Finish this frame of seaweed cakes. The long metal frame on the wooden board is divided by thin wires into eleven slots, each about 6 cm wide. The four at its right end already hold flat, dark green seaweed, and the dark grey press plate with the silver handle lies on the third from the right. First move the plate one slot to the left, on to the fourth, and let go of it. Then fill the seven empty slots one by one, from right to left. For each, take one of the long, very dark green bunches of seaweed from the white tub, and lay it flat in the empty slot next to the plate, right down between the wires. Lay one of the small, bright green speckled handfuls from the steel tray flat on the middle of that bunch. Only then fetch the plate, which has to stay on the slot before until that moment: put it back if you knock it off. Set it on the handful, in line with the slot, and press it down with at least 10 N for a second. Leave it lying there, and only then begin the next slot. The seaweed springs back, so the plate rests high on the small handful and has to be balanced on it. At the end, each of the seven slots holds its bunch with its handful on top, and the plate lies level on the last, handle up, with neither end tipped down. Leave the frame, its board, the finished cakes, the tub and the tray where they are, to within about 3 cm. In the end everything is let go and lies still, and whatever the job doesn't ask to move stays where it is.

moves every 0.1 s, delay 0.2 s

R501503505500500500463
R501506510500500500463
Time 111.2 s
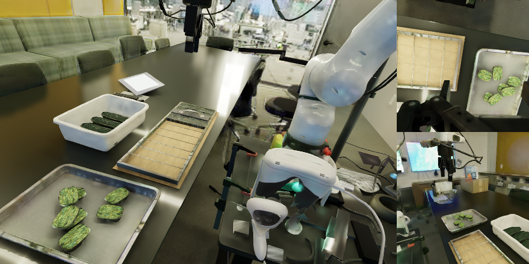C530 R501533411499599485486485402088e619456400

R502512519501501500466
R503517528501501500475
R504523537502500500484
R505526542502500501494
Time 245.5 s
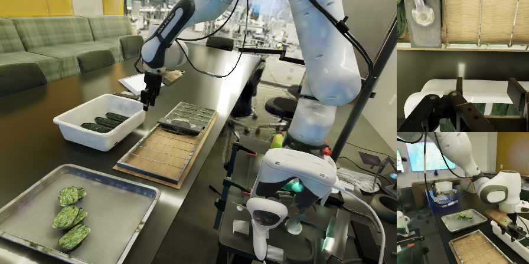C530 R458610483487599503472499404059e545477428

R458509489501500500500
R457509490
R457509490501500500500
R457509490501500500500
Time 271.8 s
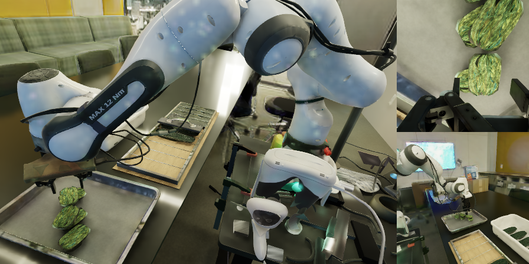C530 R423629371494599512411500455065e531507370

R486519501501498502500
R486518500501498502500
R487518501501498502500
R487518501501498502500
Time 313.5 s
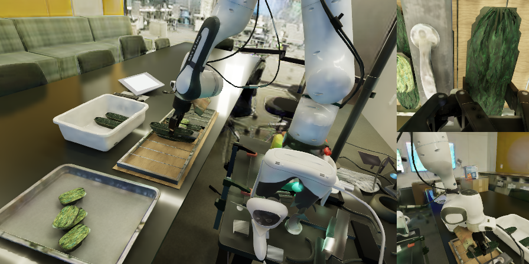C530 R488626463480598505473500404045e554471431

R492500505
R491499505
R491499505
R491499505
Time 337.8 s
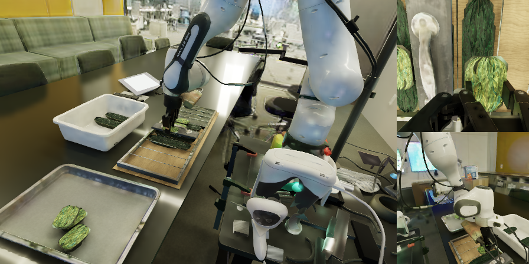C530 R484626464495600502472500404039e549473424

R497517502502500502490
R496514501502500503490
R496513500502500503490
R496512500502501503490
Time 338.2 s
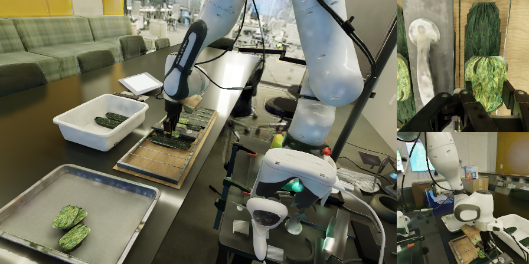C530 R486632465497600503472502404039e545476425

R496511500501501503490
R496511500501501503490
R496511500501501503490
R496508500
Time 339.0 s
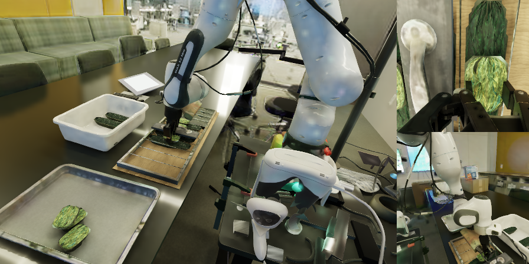C530 R486637465497600505473504404039e542480425

R497500500
R498501500
hold
hold
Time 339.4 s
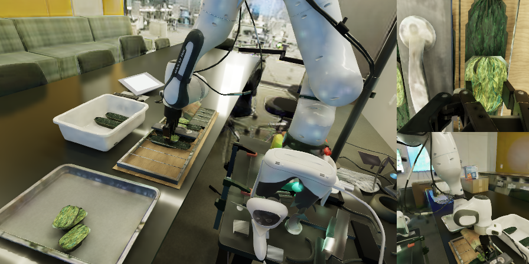C530 R485637465496600505472504404039e542480426

hold
hold
R502499499
R502499499
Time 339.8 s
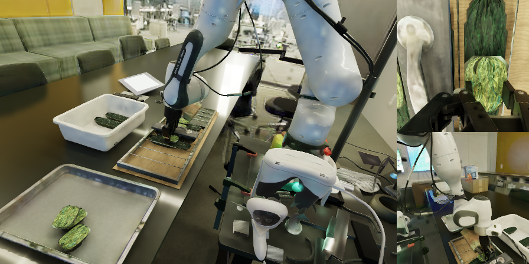C530 R485638465494600505470503405039e541480426

R502499499
hold
hold
hold
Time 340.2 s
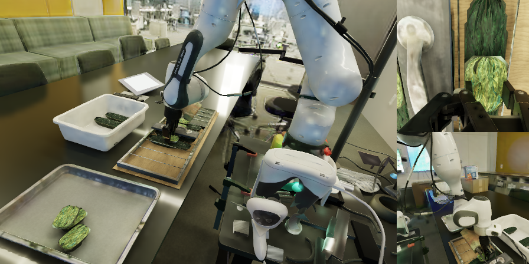C530 R485638465494600505471503404039e542480426

hold
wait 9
R500499500500500500514
R500499500500500500509
R500499500500500499509
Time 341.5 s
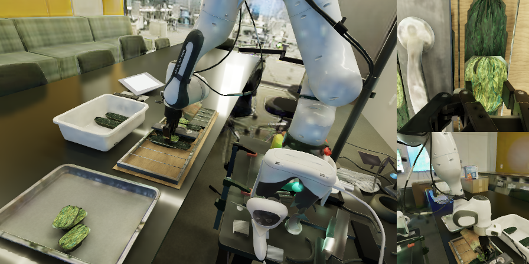C530 R485638465494600505472503404039e542480426

hold
R500495500
R501490500
R501480500
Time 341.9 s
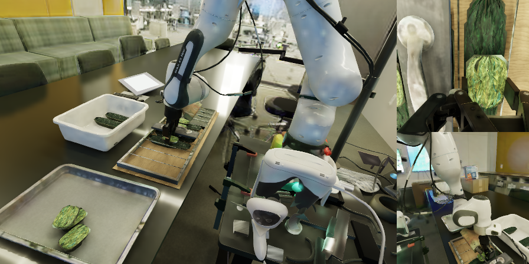C530 R485637465494600505472503404048e542480426

R502473499
R503467500
R505465501
R508472509499500498500
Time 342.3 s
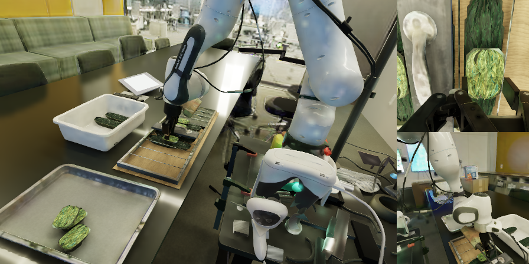C530 R484632465494600505472503404048e544477424

R511479518498500497500
R513489526498500496500
R514495532498499495500
R512499536498498495500
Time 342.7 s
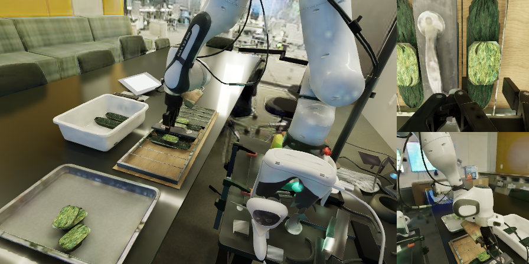C530 R485624467494600504471502404048e549472423

R510501537498498495500
R505502529499498496500
R503510525499498496500
R501516521499498496500
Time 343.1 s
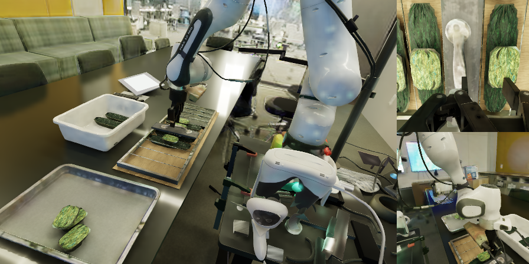C530 R489622475496600501471500404048e551471426

R501520519499498496500
R499523516500498496500
R498522512500498497500
R496521509
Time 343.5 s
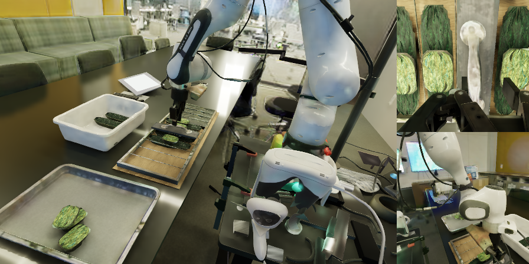C530 R491624479498600500471499404048e551473428

R495519509
R495519509
R495519510
R495517510
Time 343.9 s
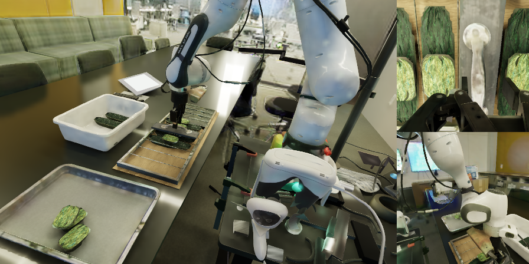C530 R492627479499600499472499404048e549475430

R494514510
R494511510
R494509509
R494509509
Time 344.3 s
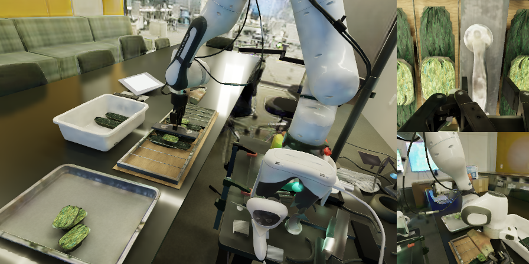C530 R492630479500600499472499404048e547476431

R494509509
R496509508
R497507506
R499504504
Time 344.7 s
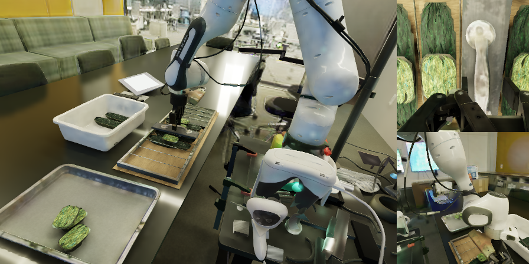C530 R491631481500600499472499404048e547477431

hold
hold
R500497499
R501497498
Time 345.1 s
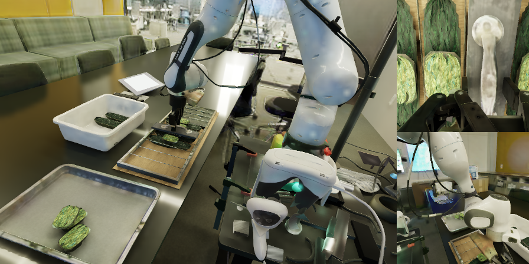C530 R490633482500600500473500404048e545479433

R501498498
R501498498
R501498498
R501498498
R501498498
R501498498
R501498499
R502498499
R502498499
R502498498
R502499498
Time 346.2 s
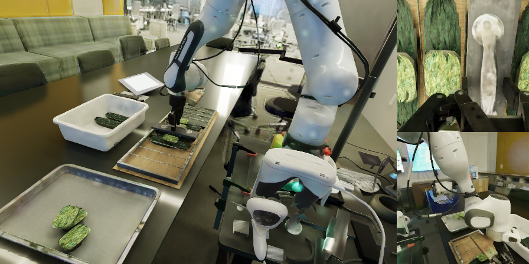C530 R490632482500600500473500404048e545479433

R502499499
hold
hold
hold
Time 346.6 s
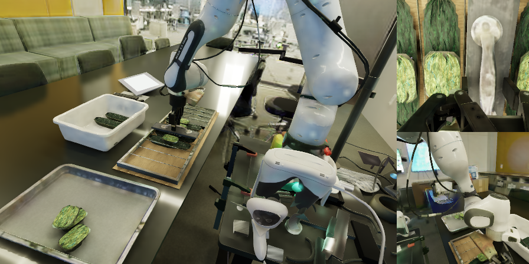C530 R490632482500600500473500404048e546479433

hold
R500500500500500500460
R500500500500500500460
R500500500500500500460
R500499500500500500466
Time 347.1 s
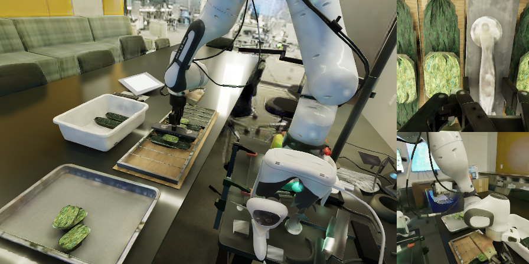C530 R490632482500600500473500404045e546479433

R500499500500500500475
R500499500500500500481
R500494500500500500481
R500489500500500500481
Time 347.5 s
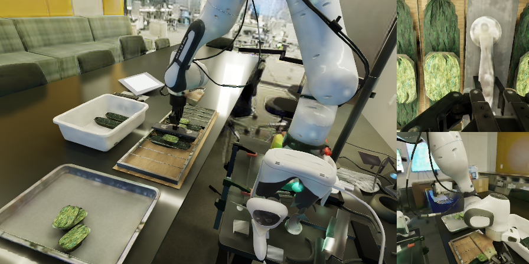C530 R490632482500600500473500404019e546478432

R498484495
R497480490
R495483483
R494487478
R494492475
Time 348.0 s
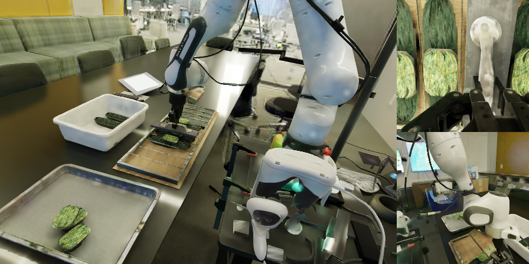C530 R489629480499600500473500404019e547477431

R495495475
R497497483
R497497486
R497497489
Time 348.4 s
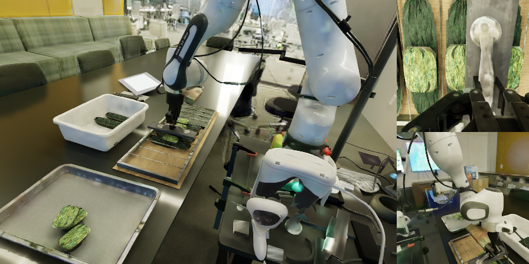C530 R487627473500600500473500404019e548475428

R496497490
R496497492
R497500495
R497503498
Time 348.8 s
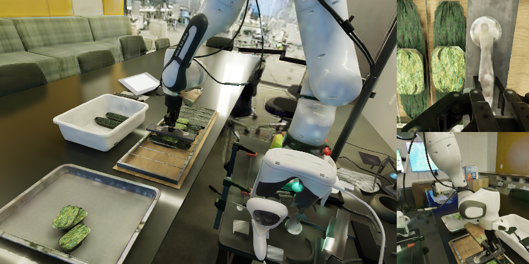C530 R486628468500600499473500404019e547475426

R497505499
R497507500
R495510499
R495509500
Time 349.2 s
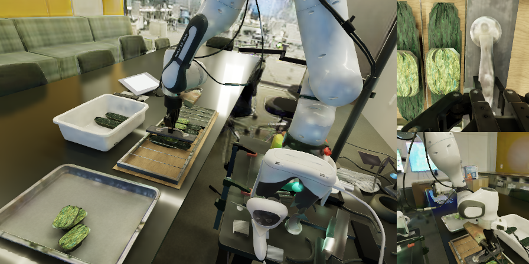C530 R487628467501600499473499404019e547475425

R494508501
R494507502
R494506503
R494505503
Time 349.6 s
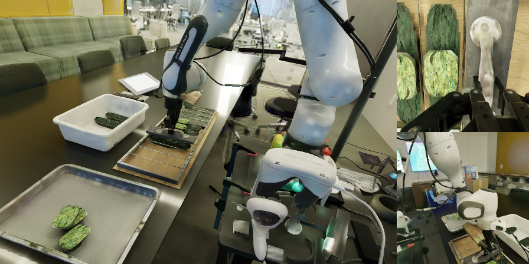C530 R487629466501600499473500404019e547475425

R494505502
R494505502
R495504501
R495502501
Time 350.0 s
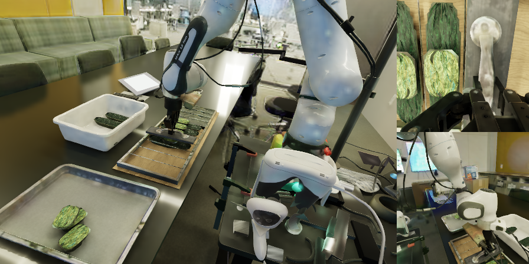C530 R487629466501600500473500404019e546475425

R496501501
R497500501
hold
hold
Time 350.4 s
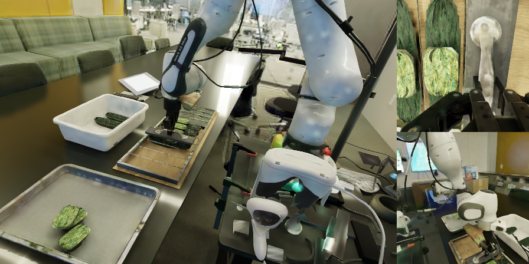C530 R486631467500600500473501404019e545476425

hold
hold
hold
R501509499
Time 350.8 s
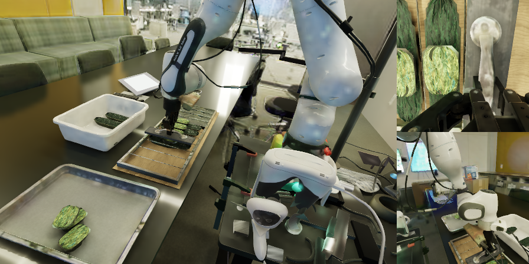C530 R485631467500600500473500404019e545476426

R501516499
R500522500
R500519501
R500521501
R500523501
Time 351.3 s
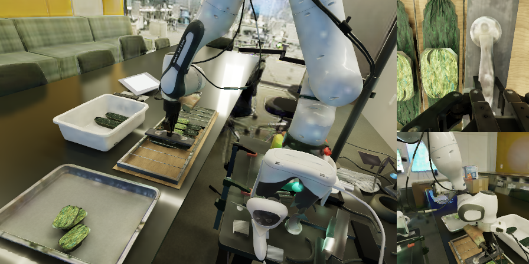C530 R485632466500600500472500404019e544477426

R500526501
R500529501
R500531501
R500534501
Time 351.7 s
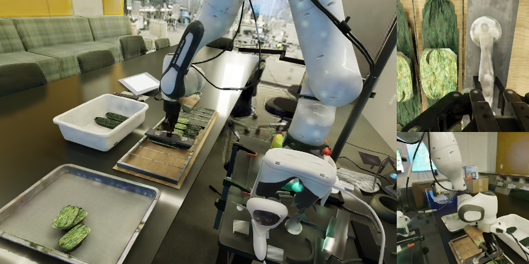C530 R485633466500600500472500404019e544478426

R500537501
R500537501
R500537501
R500537501
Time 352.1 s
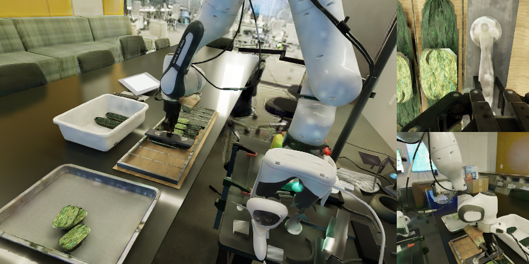C530 R485633466500600499471499404019e544478426

R500537501
R500537501
R500537501
R500537501
R500537501
R500537501
R500537501
R500537501
R500537501
R500536501
R500536501
R500536501
R501536501
R501536500
R501536500
R501515500500498499539
R501493500500498499539
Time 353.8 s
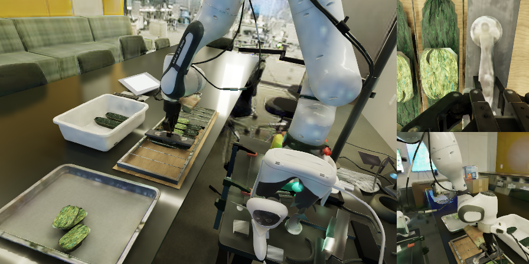C530 R485633467499600500471499404019e544478427

R501493500500498499538
R501493500500498499529
R504487499500498499521
R506480499500498499512
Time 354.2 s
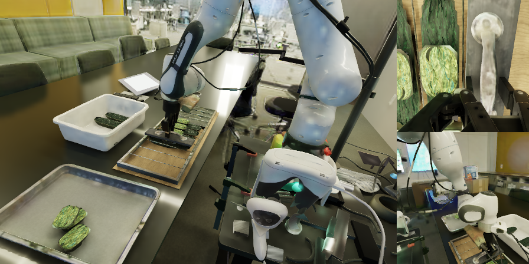C530 R484633467499600500472499404042e544478427

R506467499499499500500
R506456499499499501500
R500450497498500502500
R495448496498500503500
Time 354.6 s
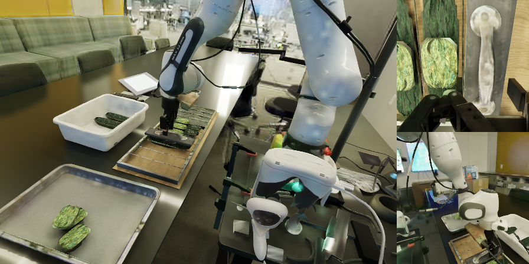C530 R483630467498600500472499404059e545477426

R486458494498500503500
R479469494498500502500
R471483493498501502500
R464493494498501502500
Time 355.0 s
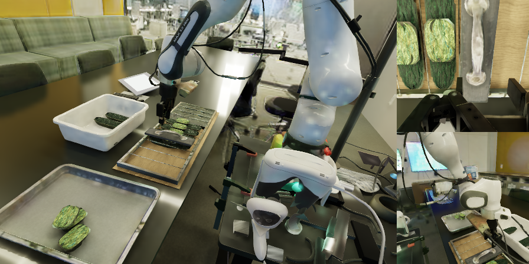C530 R477615467492600499471497404059e552470424

R460500495498502502500
R458505497497502501500
R456507499497502501500
R455508500498502501500
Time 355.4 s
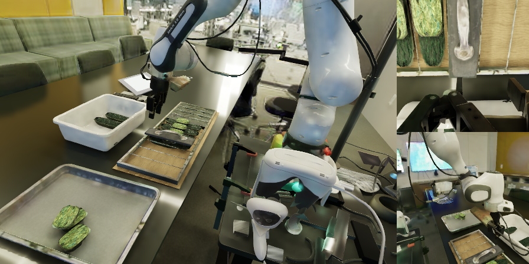C530 R466611465488599498471494404059e551471423

R454508500498502501500
R454507500498502502500
R454507499498502502500
R454507500498502502500
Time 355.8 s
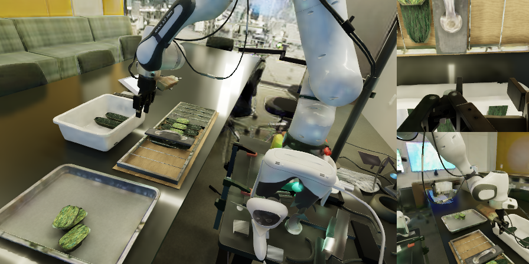C530 R452611465485599497470492405059e545476424

R454507500498501501500
R454507500498501501500
R454508501498502501500
R453509501498502502500
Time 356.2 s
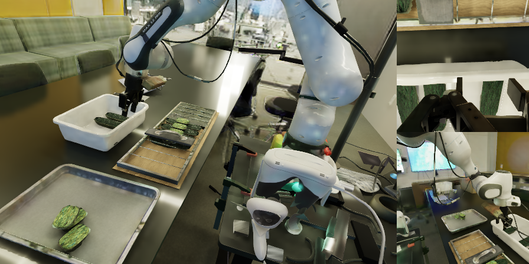C530 R440611464481598496469490405059e540481425

R454514500498502502500
R455518500498502501500
R459526499
R461532499498501500500
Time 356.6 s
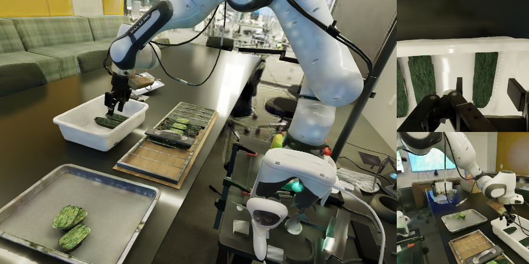C530 R425611463477597495469487406059e534490426

R467537499
R474537500
R480534501
R487524502
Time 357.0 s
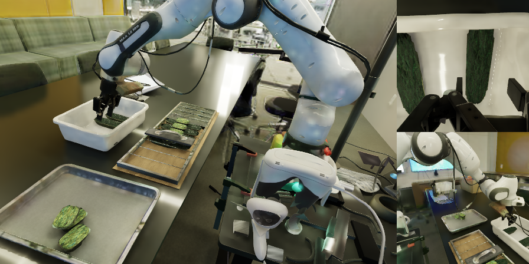C530 R415618461476597493468486406059e528501427

R490519502
R492516501
R494515501
R496515501
